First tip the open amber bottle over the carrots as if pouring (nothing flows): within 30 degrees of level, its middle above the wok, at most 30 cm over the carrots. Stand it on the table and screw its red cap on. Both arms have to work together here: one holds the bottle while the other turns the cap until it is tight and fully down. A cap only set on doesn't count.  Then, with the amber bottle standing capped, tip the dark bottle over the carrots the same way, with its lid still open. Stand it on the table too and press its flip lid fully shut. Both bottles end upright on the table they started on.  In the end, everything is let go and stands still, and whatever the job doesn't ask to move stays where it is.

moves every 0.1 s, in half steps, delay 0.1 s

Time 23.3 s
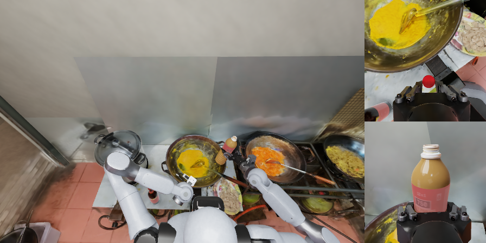C547 R566734404465534587593522529069e647725269 L504775345511595531579511440030e415667338

R428498477504484493490 L470476503
R428500477503484494490 L470478503499498499490
R427498475504484496490e497506525 L470478503
R429498474504486496490e497500525 L470478503
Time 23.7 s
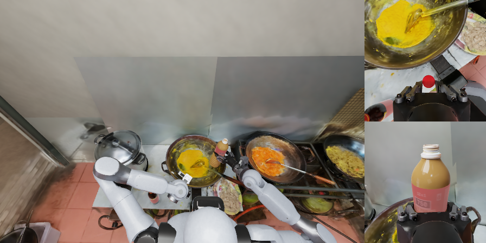C547 R554734400458534584591518539069e646727273 L499771345511595530580510440030e407665332

R431498471503486494490 L470478503
R429496471504486496490 L469480502
R430496473503486497490 L469480505497500500490e469478453
R430498470503486497490e492506532 L467482503e472474453
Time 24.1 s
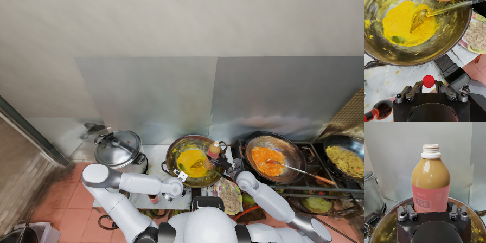C547 R538735394450535579586514549069e645730279 L492766346512595529579509440030e398664322

R433494470504486499490e495498532 L464480509
R433496467503486497490 L466480508
R431496469501488499490 L467482506
R430496467503488500490 L469482505500498500490e476486451
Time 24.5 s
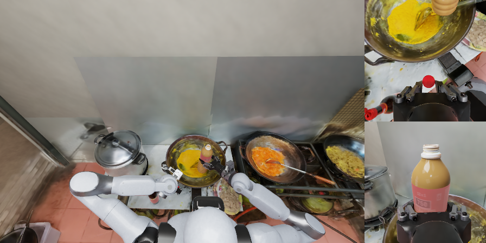C547 R526735388444535575582511556069e642732285 L485762347511595529579509440030e392662312

R432496466503488500490e489500541 L469482505e480480450
R434498466501488499490e492492544 L464482509
R434500466501488499490 L464484506
R432502463500488500490 L467484506500498497490
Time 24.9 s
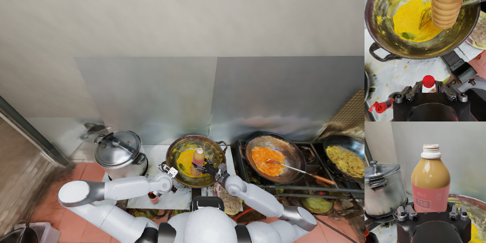C547 R513735382438535570577510563069e639733293 L479759348512595528580508440030e389658302

R433502462501488501490e479506542 L462484509
R434502463501488501490e482498542 L454484510
R436508464501490501490 L456486509500496503490
R434508463501490501490 L457486510e530432444
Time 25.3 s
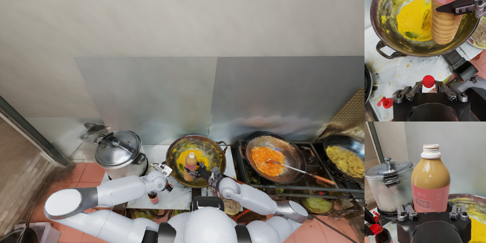C547 R502736376433535566573510568069e635735300 L474756348513595528580507440029e390647291

R437514460500490500490e474508539 L457486510e530440444
R439516462500490500490e475500540 L456486512
R439522462501490501490 L457488510501496501490
R440530463501492501490 L457488507e522466451
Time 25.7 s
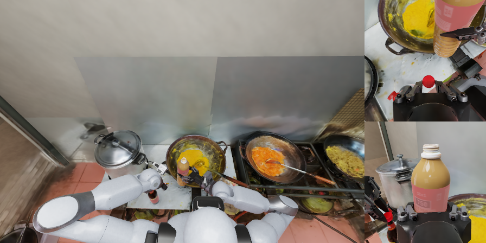C547 R490740369429535561568510573069e629738307 L466754349512595528580507441029e395637280

R449536466500492500490 L459488506e524466455
R451540466500492500490e474510522 L457490510503496500490
R451546469e475510521 L457490510
R455548471501494499490 L462492506e522476468
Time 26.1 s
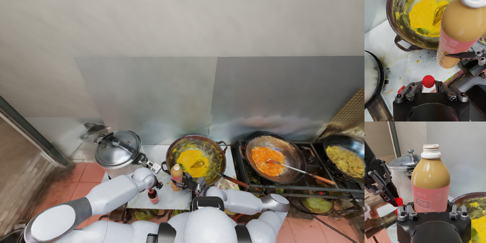C547 R479747362426534558564509576069e623742310 L459752350512595529581507442029e398633272

R458550471500494500490 L459492509e529468472
R464556476500496500490 L457494510
R465562475501496499490 L457496510501496499490
R471564478 L460498510e530474482
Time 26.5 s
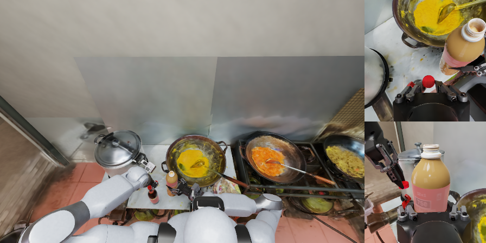C547 R471759356424534555561507579069e618747312 L451750352512595529581507442029e401629266

R474566481500498500490 L462502512501496499490e544458494
R475568482501498499490 L454506513503494503490
R480570488 L476518512
R480570488501498499490e485530476 L497526514503496500490e530474540
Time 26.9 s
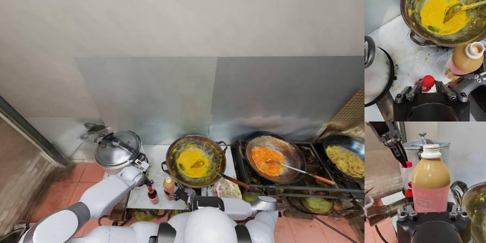C547 R466772353424534555560506580069e615751310 L444751354512594531583508445029e406625266

R486572497e487530471 L515530510e545464556
R490576501501500499490 L520530503
R493570504 L527526502499498501490
R494570508501498499490 L530524502e524486549
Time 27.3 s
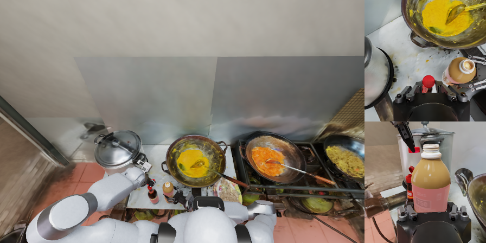C547 R464786353424534555559504581069e612755306 L448756357511594533584508447029e411621275

R497570517 L532526502e530486552
R502568523503500497490e489520480 L527526502
R505566526e488522478 L531526501
R506564533 L537526501500500500490
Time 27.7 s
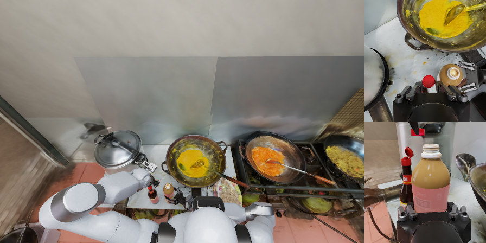C547 R464798356423534554558502582069e611757305 L454760358511594533584508447029e413620283

R508548531 L530522499
R505538520501500499490 L533526499
R500532511 L538530502
R498522507e490512490 L528522498
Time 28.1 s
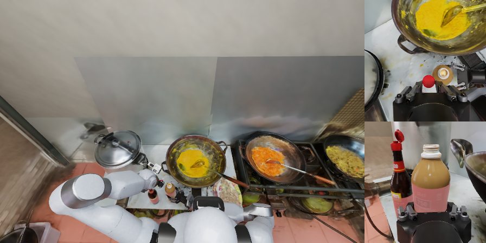C547 R466809362423535554558501582069e610759303 L461766359511594533585508447029e415622293

R497506503e495510489 L523520498500500500490
R496498498 L523520501
R496498498 L518516496
R496498498 L516514499
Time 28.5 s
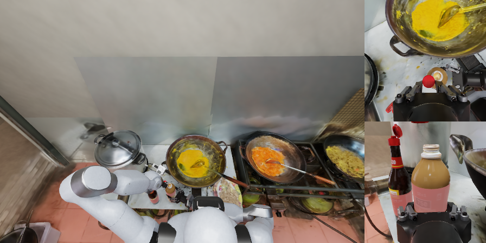C547 R466810362423535554558501582069e609760302 L466769358511594533585508447029e417624301

R496498498 L514514500
L514514500
L511510500
L510510502
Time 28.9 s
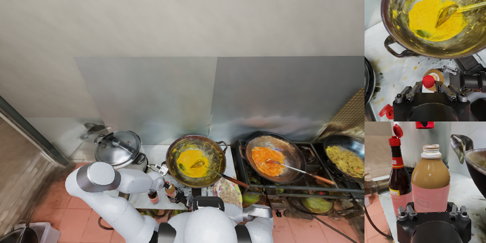C547 R466810362423535554558501582069e609760302 L468771358511594533585508447029e418625305

L508510503
L504506502
L504506502
L507508502
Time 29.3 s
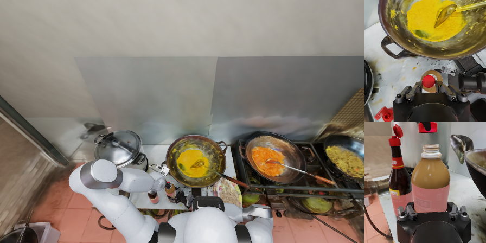C547 R466810362423535554558501582069e609760302 L470773359511594533585508447029e419626307

L506508500
L501504501
hold
hold
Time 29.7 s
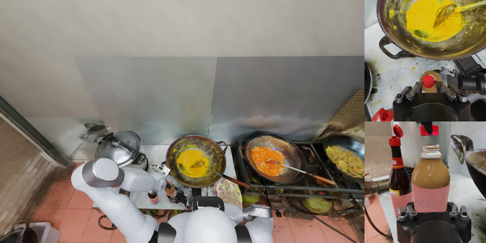C547 R466810362423534554558501582069e609760302 L471773359511594533585508447029e420626309

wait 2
L503508500
L506512500
L506512497
L504510499
L503512500
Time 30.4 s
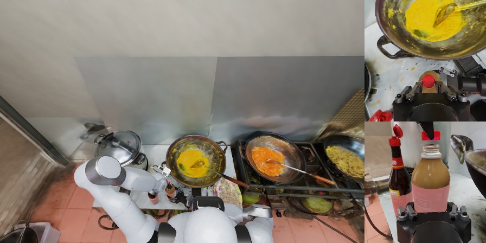C547 R466810362423534554558501582069e609760302 L472776359511594533585508447029e421627312

L500512500
L500510500
L499506499499500501514
L501504499499500501510
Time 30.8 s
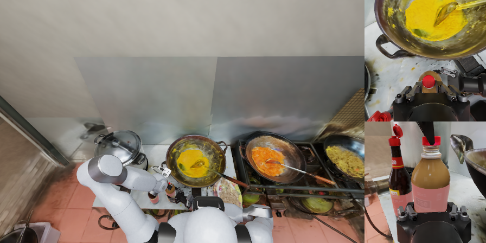C547 R466810362423535554558501581069e609760302 L471777359511594533585509448030e421628314

L503502497500500500508
hold
hold
hold
